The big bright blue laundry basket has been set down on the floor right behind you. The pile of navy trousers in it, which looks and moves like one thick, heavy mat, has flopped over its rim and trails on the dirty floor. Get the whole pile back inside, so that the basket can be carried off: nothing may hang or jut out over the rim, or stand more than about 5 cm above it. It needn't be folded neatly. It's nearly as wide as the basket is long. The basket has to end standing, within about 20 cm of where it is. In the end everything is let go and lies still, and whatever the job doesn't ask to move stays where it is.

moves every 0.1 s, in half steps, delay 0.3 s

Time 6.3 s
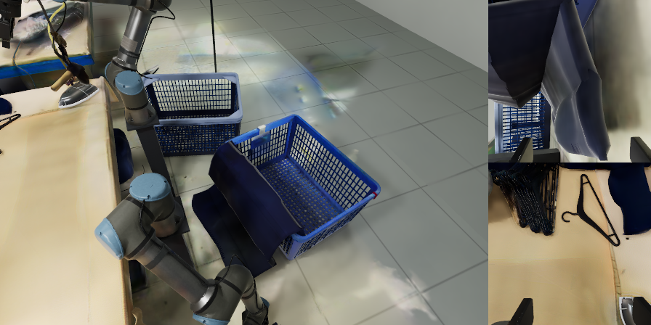C550 R277624496455587482461499592087 L514889350494525596508596475087

L503516528
L499550595497500501500
L488574652
L476564644
L480532578
L490510524
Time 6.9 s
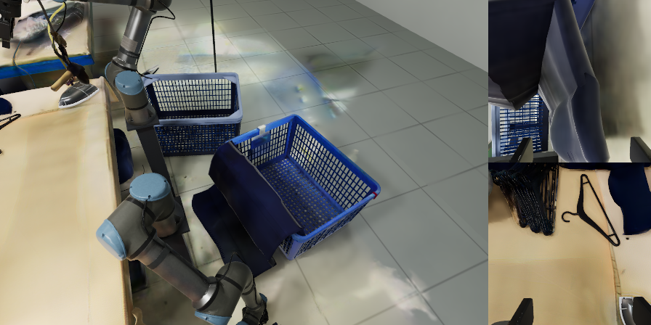C550 R277624496455587482461499592087 L514896363494527596508596474087

hold
hold
hold
L497500501503500499460
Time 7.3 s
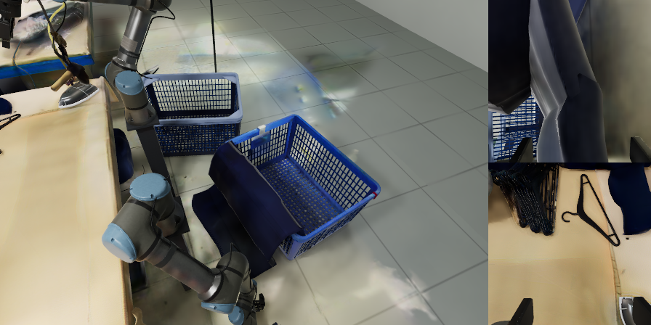C550 R277624496455587482461499592087 L511900373494527596508596474087

L498500499503500499460
L500500500501500498460
L500500500500500500460
L502500501500500500460
L507498498500500500460
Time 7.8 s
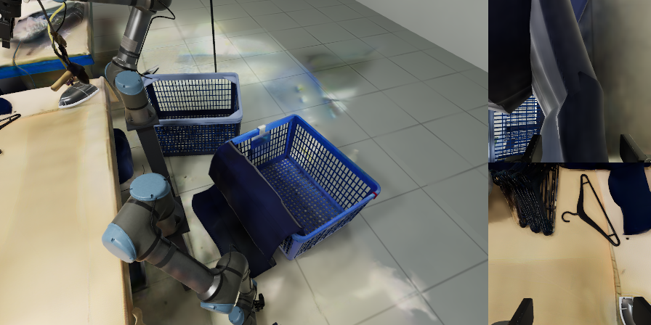C550 R277624496455587482461499592087 L511900373494526596508596475058

L500500500500500500462
L497500501500498500473
L497500501500498500473
L499500502500500500474
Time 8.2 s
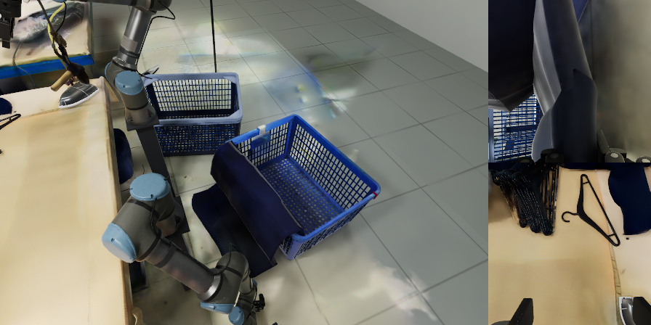C550 R277624496455587482461499592087 L511900373494526596508596475027

L498502499
hold
hold
hold
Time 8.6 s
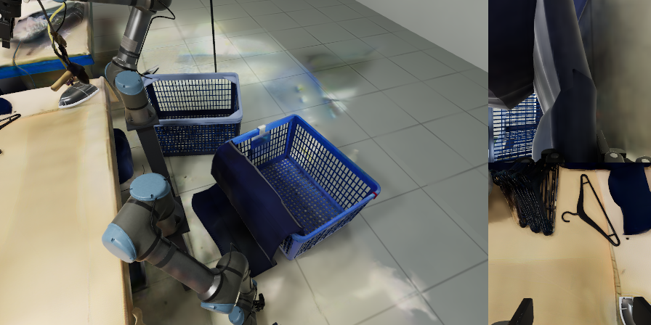C550 R277624496455587482461499592087 L511900373493526596508596475027

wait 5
L504496499
L513484498498498506490
L529468495496498511490
L549446491494496519490
L566426491490496522490
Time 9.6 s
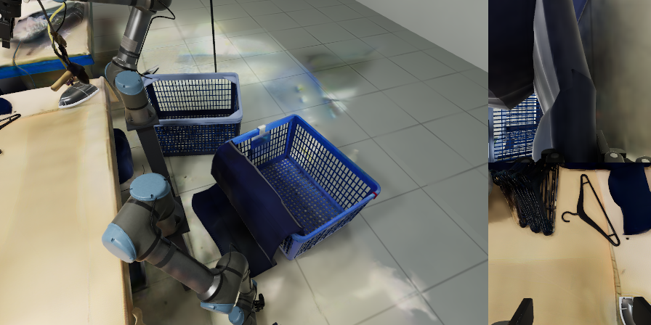C550 R277624496455587482461499592087 L511900373493526596507596475027

L573406491487494527490
L574388494486494529490
L578368495483494532490
L571352501480494533490
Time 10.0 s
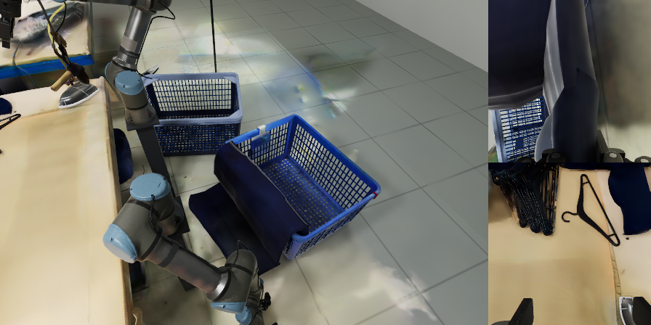C550 R277624496455587482461499592087 L518889372486529595494595470025

L561336506478494535490
L548326508476496534490
L532318513473498535490
L516316516471498535490
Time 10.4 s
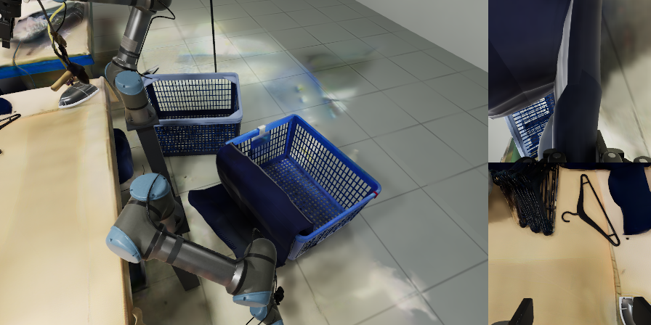C550 R277624496455587482461499592087 L528865372475536590474587458024

L500316519472500533490
L480322521473500531490
L465332522473502529490
L457348521475502525490
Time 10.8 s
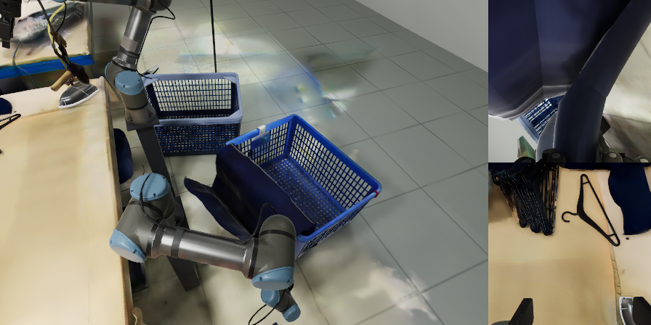C550 R277624496455587482461499592087 L531833374465544583457571444026

L452366517476502521490
L451386515479502518490
L456406510482502515490
L465432509488502511490
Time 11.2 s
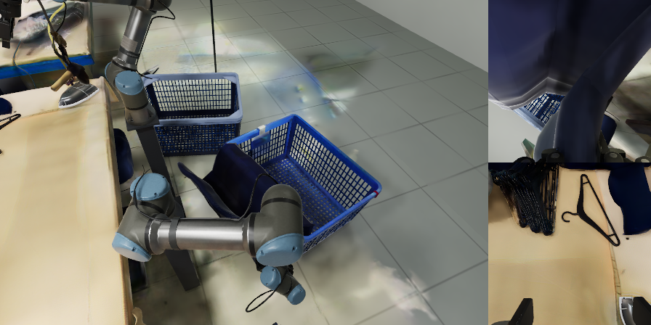C550 R277624496455587482461499592087 L522805377458550576445552435027

L479456506492500506490
L492480506
L499492504
L501496504
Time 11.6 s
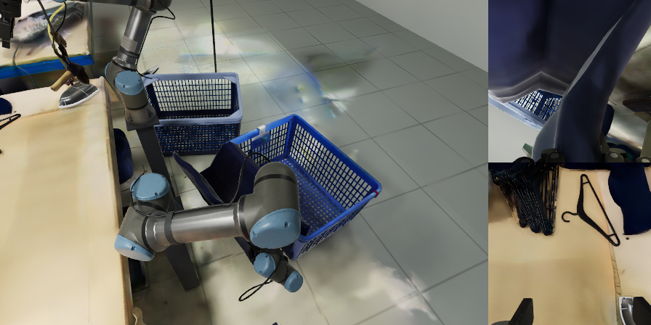C550 R277624496455587482461499592087 L515792378454553571440541431027

L501496504
L501496504
L501496504
L501496504
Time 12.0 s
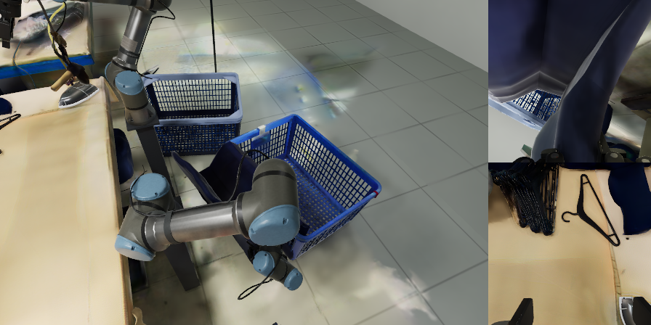C550 R277624496455587482461499592087 L515791378454554571440540431027

L501496504
L501496504
L501496504
L501496504
L501496504
L501496504
L501496504
L506486506
L513476511499500504490
L517468512
L518466515498500506490
L519466513
L518466515497500503490
L519468513497500503490
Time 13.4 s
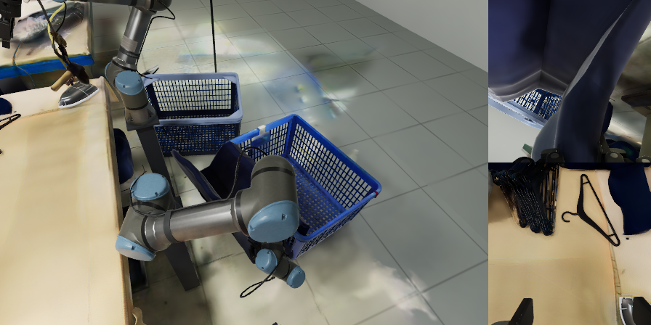C550 R277624496455587482461499592087 L517788379453553570440538430027

L517470512
L517470512499500504490
L519468513499500504490
L522466516498500506490
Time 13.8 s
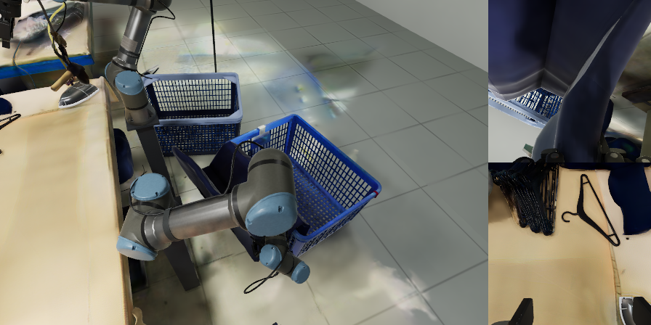C550 R277624496455587482461499592087 L519783381451554569439535429027

L522466516
L522468516499500504490
L520466515497500503490
L521466513
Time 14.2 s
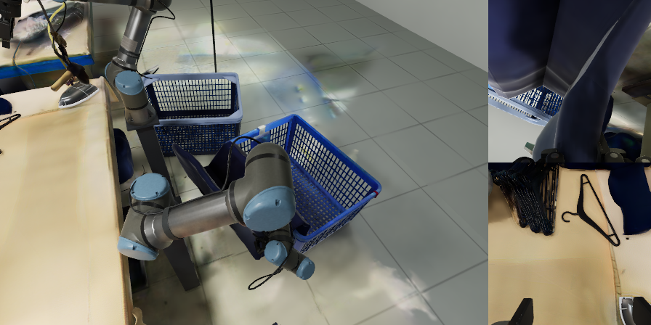C550 R277624496455587482461499592087 L522778382449553568438532429027

L519468513497500503490
L519472513
L520470515499500504490
L520468515499500504490
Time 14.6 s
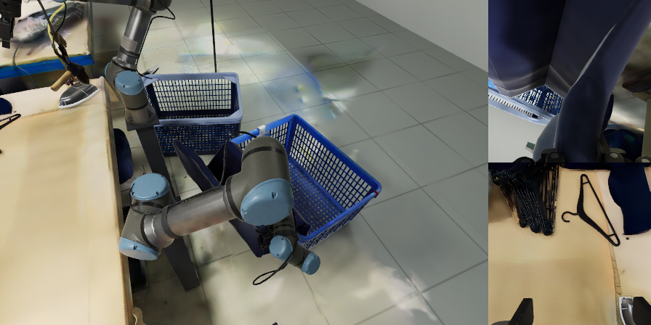C550 R277624496455587482461499592087 L525773384448553567437529428027

L524468517498502506490
L524468517
L524468517499500504490
L522466516497500503490
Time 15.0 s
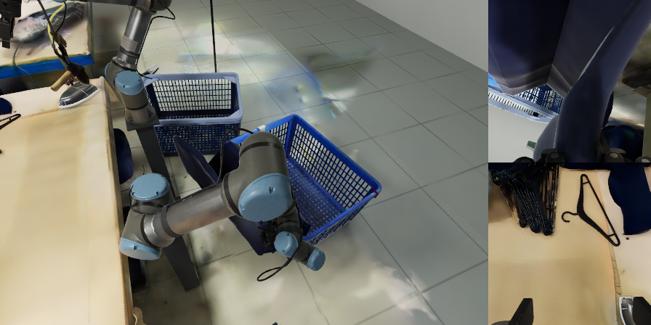C550 R277624496455587482461499592087 L527769386446553566436526428027

L520470515
L520470515497500503490
L524472517
L525470519499500504490
